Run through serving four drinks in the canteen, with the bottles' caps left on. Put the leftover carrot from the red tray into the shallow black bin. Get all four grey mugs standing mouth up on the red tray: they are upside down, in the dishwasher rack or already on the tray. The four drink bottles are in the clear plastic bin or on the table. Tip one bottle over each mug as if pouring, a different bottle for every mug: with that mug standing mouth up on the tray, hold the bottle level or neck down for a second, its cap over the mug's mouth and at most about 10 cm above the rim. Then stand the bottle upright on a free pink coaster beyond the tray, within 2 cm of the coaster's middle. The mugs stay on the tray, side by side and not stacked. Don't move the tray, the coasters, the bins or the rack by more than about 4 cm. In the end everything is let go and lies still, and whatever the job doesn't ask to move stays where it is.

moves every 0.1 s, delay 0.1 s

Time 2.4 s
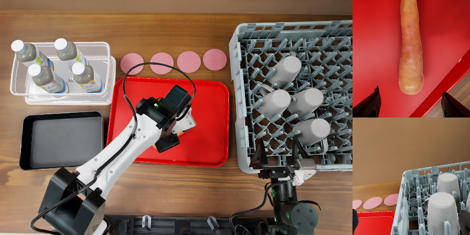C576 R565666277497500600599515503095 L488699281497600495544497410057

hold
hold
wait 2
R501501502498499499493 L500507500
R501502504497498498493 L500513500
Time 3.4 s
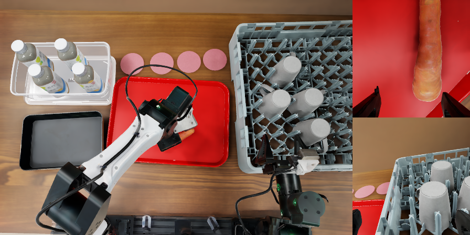C576 R569671281496516599599513502088 L489706283499600498543499410057

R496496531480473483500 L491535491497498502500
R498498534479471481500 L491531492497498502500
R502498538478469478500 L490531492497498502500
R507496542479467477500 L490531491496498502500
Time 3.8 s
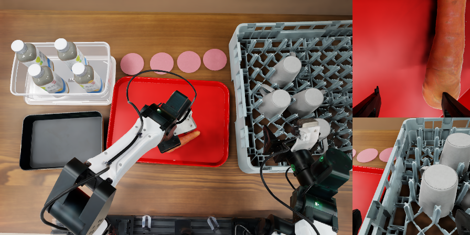C576 R570676291478551583598509520088 L489710282500600499543499410057

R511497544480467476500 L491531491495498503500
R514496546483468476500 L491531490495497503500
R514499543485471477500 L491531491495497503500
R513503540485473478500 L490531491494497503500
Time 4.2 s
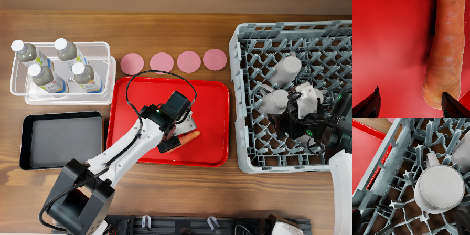C576 R574679303466579550588508546088 L489710282500600500542500409057

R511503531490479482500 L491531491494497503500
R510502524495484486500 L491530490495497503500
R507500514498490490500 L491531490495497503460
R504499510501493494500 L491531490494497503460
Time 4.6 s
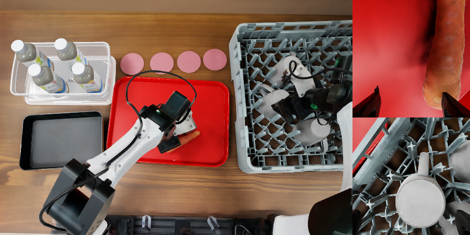C576 R577681311470590531578505562088 L489710282500600499542499409047

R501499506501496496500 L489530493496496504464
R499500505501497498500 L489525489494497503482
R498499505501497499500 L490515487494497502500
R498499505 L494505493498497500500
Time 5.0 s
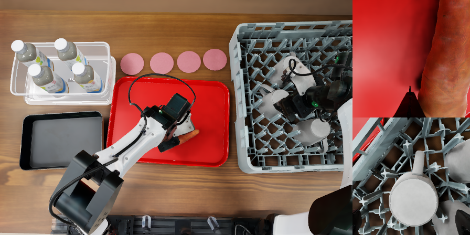C576 R578681312472591530577502564088 L488716282497600498542499409000

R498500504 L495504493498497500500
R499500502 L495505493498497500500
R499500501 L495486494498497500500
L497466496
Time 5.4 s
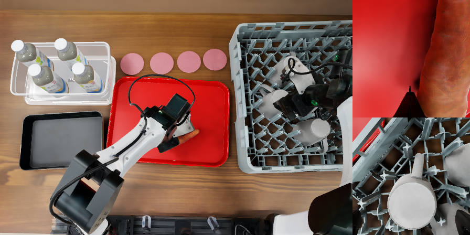C576 R577681313472591530575501566088 L487716281496600496543498410000

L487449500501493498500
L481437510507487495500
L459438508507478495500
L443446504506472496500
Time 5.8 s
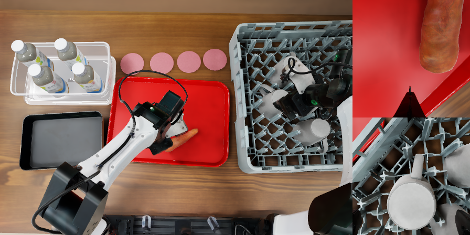C576 R577681313472591530575501566088 L482706278493599491547496412000

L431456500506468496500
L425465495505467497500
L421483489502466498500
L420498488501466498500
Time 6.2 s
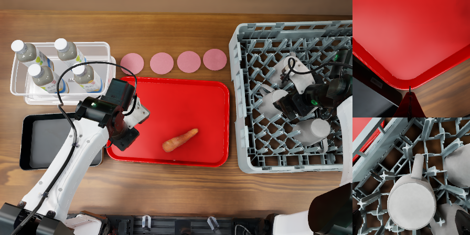C576 R577681313472591530575501566088 L456690280498600495577499436000

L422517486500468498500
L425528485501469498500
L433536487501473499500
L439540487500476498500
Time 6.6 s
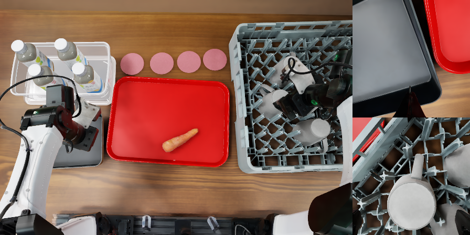C576 R577681313472591530575501566088 L428696278500600495596499473000

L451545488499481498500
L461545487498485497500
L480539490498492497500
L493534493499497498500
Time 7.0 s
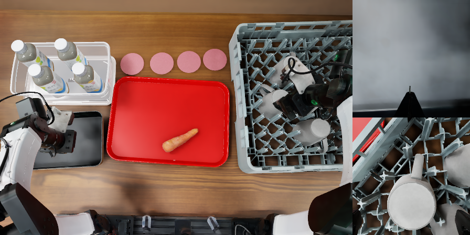C576 R577681313472591530575501566088 L411711277501600496600499497000

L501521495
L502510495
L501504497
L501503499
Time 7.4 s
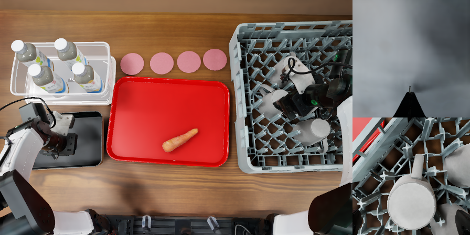C576 R577681313472591530575501566088 L410717276501600495600499498000

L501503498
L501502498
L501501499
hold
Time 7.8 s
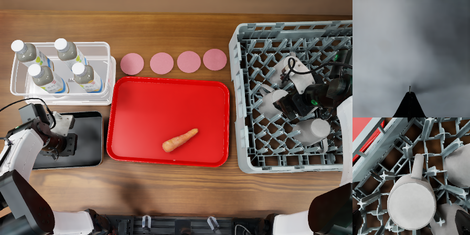C576 R577681313472591530575501566088 L410717275502600495600498498000

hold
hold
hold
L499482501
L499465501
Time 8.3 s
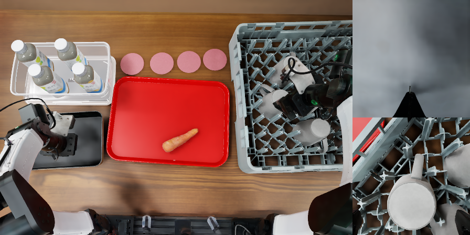C576 R577681313472591530575501566088 L410717275503600495600497498000

L509449504502504501540
L517439511507509504540
L539442508508517504539
L556449504508522503517
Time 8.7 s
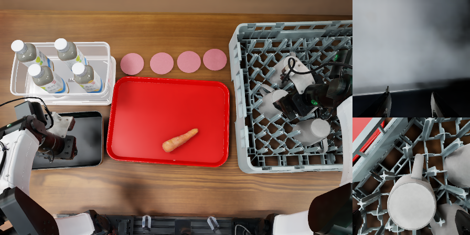C576 R577681313472591530575501566088 L416705271505599490600495493043

L567456501507525502508
L572461498506525501500
L577472502504525501500
L579478508505524500500
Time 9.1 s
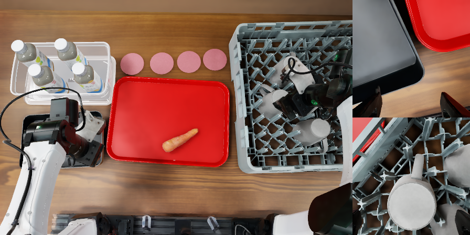C576 R577681313472591530575501566088 L435694268501600491594496465055

L580487516505523500500
L580494519504522500500
L581504521502522500500
L581507525503523499500
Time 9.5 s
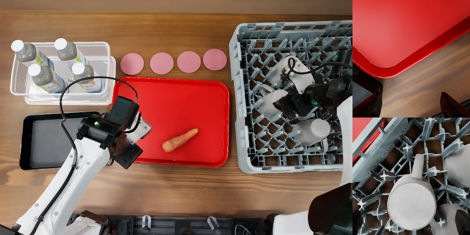C576 R577681313472591530575501566088 L465692269498600492574496432055

L576508526503522499500
L572509526503521498500
L555507521504516498500
L540505515504513498500
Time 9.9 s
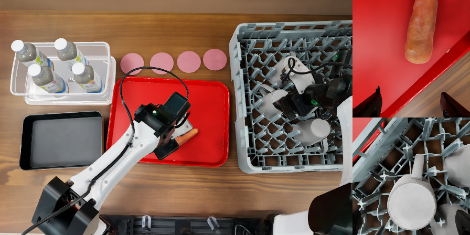C576 R577681313472591530575501566088 L486697275496600492557496418055

L522498509503508499500
L515494507503505498500
L510492506503503498500
L509492505503502499500
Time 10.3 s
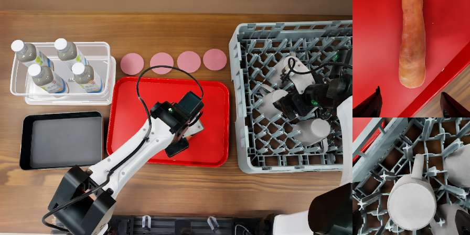C576 R577681313472591530575501566088 L494701277496600493549496413055

L509492505503502499500
L509492504503502499500
L506495502
L503497501
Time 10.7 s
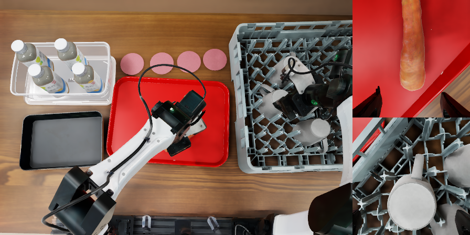C576 R577681313472591530575501566088 L496699278497600495548497412055

L501498501
L500498501
hold
hold
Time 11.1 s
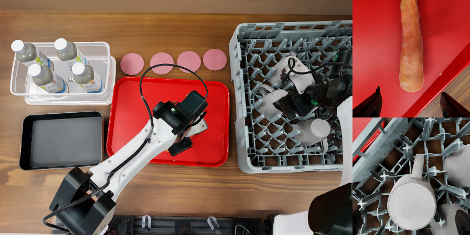C576 R577681313472591530575501566088 L496699278498600495547497412055

hold
R500508500 L499506500
R500515500 L499513500
R500529499 L497525499
R499542494497500500500 L494537494
R499543492495501501500 L490544490496499503500
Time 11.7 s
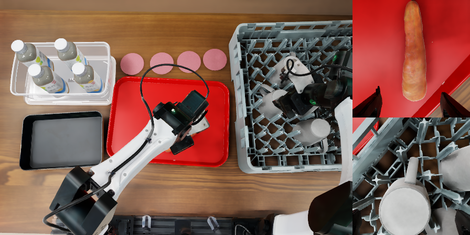C576 R578684315473590533575498566088 L498701280500600498547498412055

R498538491495501501500 L489545490496499503500
R499524493497500500500 L489537491497499503500
R499515493 L489531491497498503500
R499510494 L490520492497498503500
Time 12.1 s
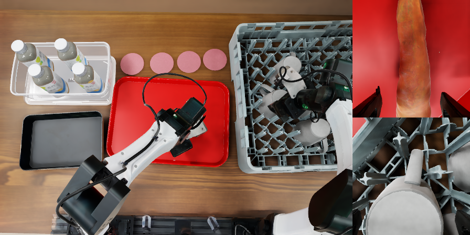C576 R577693314472591532575500566088 L497713279499600498547498412055

R499509494 L491513493497498502500
R499509493 L491509494498498502500
R499509493 L491509494498498502500
R499507495 L491509494498498502500
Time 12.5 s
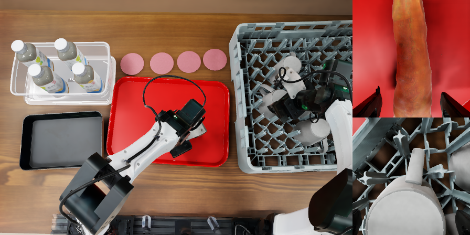C576 R577694314472591531575501566088 L497715279499600497547498412055

R500503498 L492508494498498502500
R501501499499501500460 L493506496
R501501499499500500460 L496503498
R500501499499500500460 L497502499
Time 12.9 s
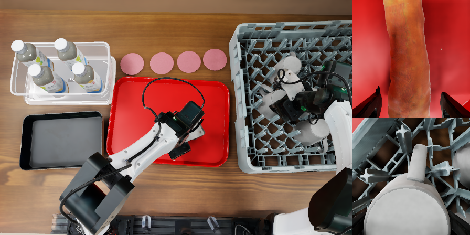C576 R577695313472591530575501566066 L496717277498600496547497412055

R500501499499500500460 L498502500
R501501499499501500460
R501501499499500500460
R501482500 L499500501500500500460
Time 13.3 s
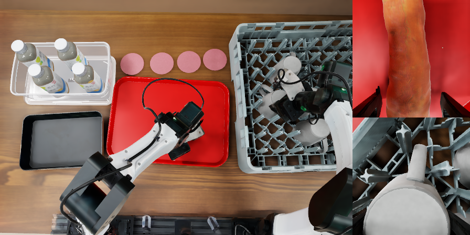C576 R577695313472591530575501566066 L496717277497600495547497412055

R501464501 L499500501500500500460
R501443504 L499500501500500500465
R502432505503501499490 L500500500500500500467
R497425505503502502490 L500500500500500500467
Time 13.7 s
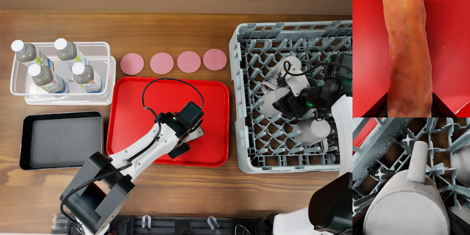C576 R577685312471592526575505566066 L495717277497600495548497412034

R491422505503504507490 L500500500500500500467
R471435503497509522490 L500481501
R454452505493514535490 L501462502
R442467504488517545490 L486450504501494499490
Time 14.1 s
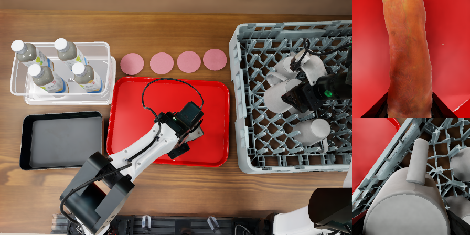C576 R574665310463590522577516561066 L494716275495600492548496412034

R435470502486519551490 L476442511507488495490
R433468500485520553490 L453444510508480494490
R432470496483520556490 L437453505507476495490
R436466492484519553490 L424466496504473498490
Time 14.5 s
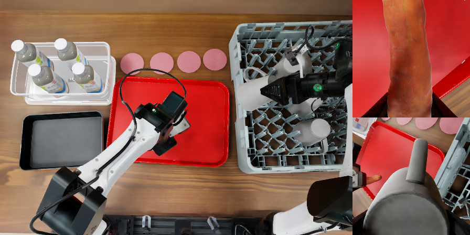C576 R557664312431569520570559540066 L482703278496600493561497421034

R441459488484517551490 L422473493503472499490
R452457485485513544490 L421479492503470499490
R462462481482509538490 L420484493504469499490
R471471481481506532490 L419496491503466499490
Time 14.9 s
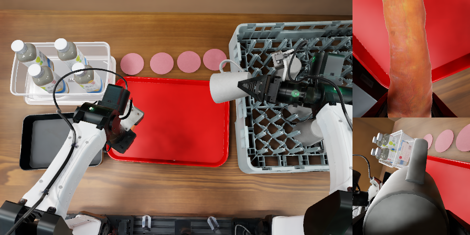C576 R541661314413536532546585528066 L454696278499600493586497449034

R476478481480504527490 L420506490502465499490
R479483481479502524490 L425519490502463500490
R481485482480502522490 L429528493503462500490
R481487484481502521490 L443537491500466499490
